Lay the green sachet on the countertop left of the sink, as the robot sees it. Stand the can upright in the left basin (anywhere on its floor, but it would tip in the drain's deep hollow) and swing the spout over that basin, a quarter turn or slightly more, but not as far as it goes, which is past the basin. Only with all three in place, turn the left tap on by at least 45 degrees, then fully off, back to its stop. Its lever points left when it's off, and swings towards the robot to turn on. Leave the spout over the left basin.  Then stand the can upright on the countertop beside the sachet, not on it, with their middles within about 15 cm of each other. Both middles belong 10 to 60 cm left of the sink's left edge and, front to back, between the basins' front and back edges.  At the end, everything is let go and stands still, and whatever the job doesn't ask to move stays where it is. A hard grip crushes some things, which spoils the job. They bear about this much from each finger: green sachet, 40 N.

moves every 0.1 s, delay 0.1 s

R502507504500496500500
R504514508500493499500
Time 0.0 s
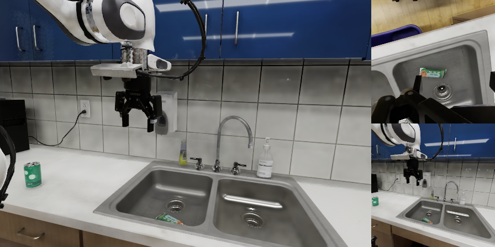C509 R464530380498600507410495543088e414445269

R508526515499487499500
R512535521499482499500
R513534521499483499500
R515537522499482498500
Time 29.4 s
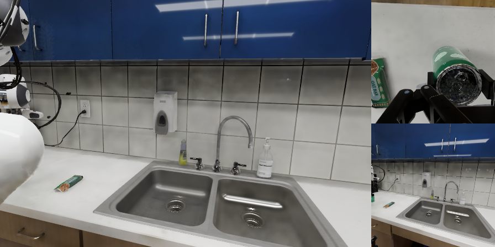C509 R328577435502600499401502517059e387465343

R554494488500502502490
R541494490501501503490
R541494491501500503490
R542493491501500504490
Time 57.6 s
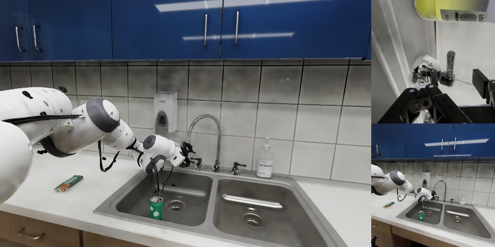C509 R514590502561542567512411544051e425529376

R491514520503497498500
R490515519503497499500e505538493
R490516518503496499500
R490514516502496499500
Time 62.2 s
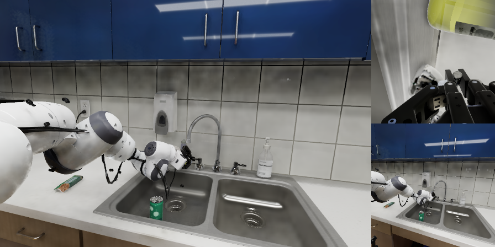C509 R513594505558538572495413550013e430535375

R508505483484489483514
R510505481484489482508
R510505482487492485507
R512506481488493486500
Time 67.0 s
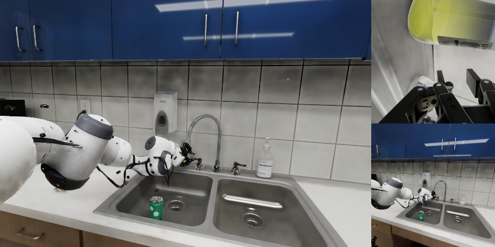C509 R513593511560541568511411544035e426543374

R504494506502498499500
R503494505
R503494505
R503494504
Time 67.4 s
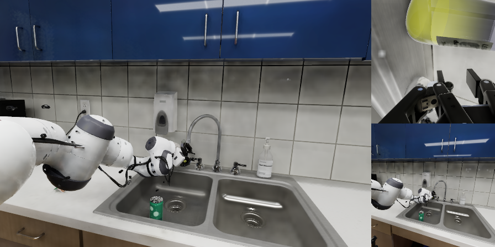C509 R513593512560541569511411544035e427544374

R503494503
R503494502
R503494501
R502494501
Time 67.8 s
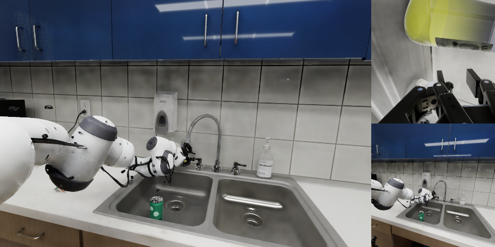C509 R513593512559541569511410543035e429544373

R502494501
R502494500
R502494500
R502499500501500499531
R502504500501500499531
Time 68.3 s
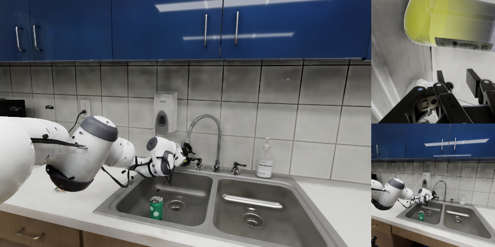C509 R514593512559540570511410543038e430544373

R500505492500500499528
R496508483499500500519
R487509476499501501509
R480506471497501501500
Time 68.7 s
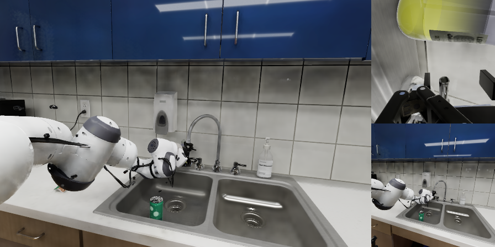C509 R515592511559536573509408538067e430541374

R470503466495502501500
R463503462493502502500
R458502457490501503500
R453503452487501504500
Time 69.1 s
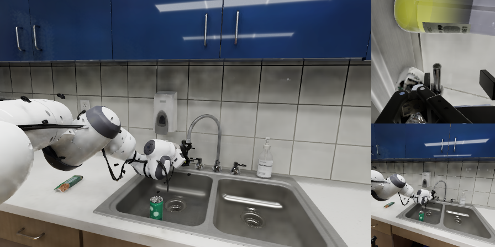C509 R511586505560532574507406534067e425530376

R454506451486500505500e459420499
R452506448482500507500e458416493
R450507442480500509500
R452506438478500509500
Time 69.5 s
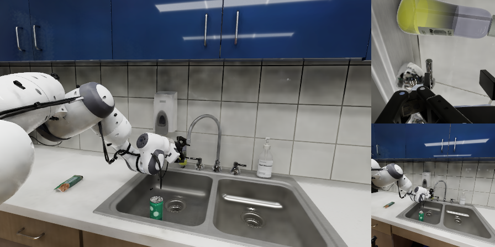C509 R503580499558537572508409540067e420511376

R451508434475499512500
R458515444478499511500
R456516441476498511500
R458519445478497510500
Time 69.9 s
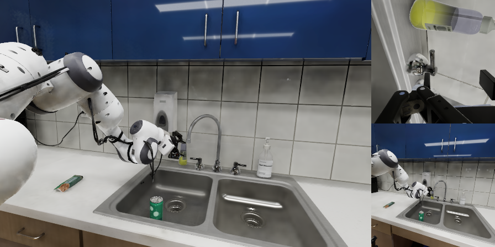C509 R497575490556549567513415551067e414494372

R456523439474496512506
R454525433471494513506
R461524441476495511500
R467522450482496509500
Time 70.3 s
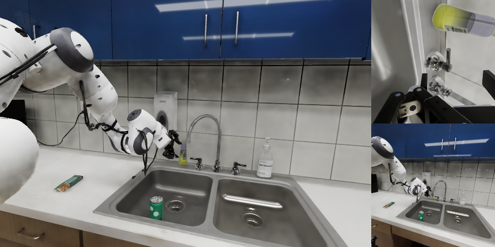C509 R491575481549564559517426565073e412482366

R468529447480495510500
R466538441475494511500
R464543435471492514505
R467535444476493511505
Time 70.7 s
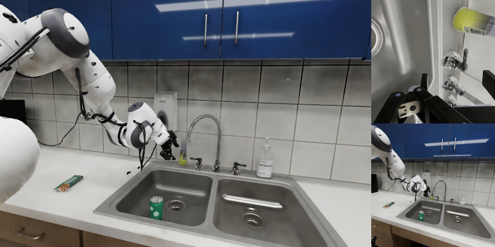C509 R488579473543575551519438576074e412474361

R466534441476493512500
R464536438475491514500
R467534445479493512500
R466534443478492513500
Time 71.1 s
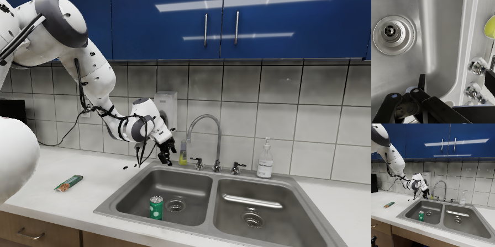C509 R485583464534585539519453586078e414469358

R464537440477491515505
R465534447480492513505
R464534444479491514500
R461535440478490516500
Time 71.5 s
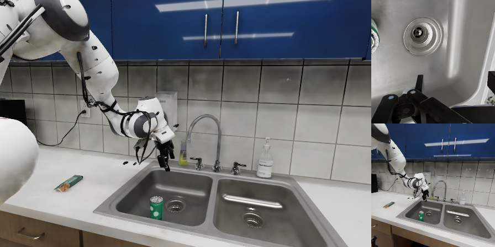C509 R483587456525593528517467593083e417467355

R457538435475488519500
R461531445480491516500
R462532448482491515500
R462533451482491515500
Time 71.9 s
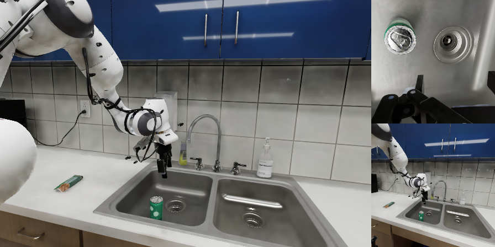C509 R480593446513598514514484598083e420465354

R463533454484492514500
R466535461486493512505
R470535469489494509505
R471535473491495508500
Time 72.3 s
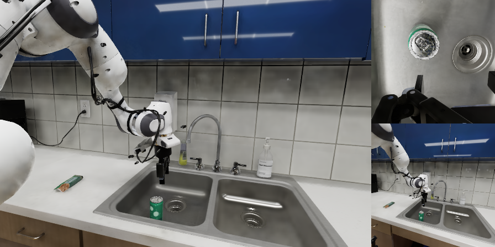C509 R477598439505600506510494599088e423465354

R472536475491496507500
R473535477492497507500
R473533478492497506500
R473531479493498506500
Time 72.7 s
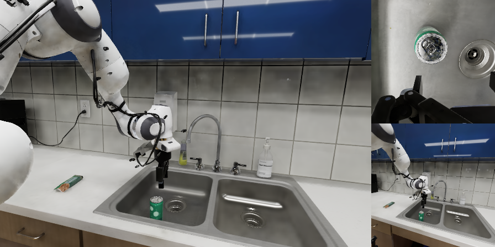C509 R477602438504600504508496600087e424467356

R473531480493498507500
R474531480493498507500
R475528480494498507500
R475525480494498506500
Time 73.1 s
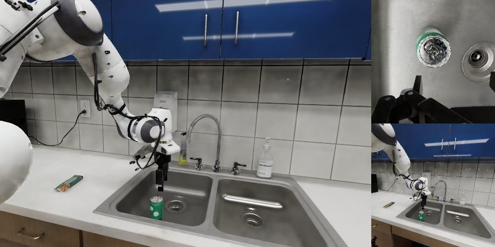C509 R477605437504600502507497600087e424468357

R474522481494498506500
R473521481494498506500
R473520481494498506500
R474521481494498506500
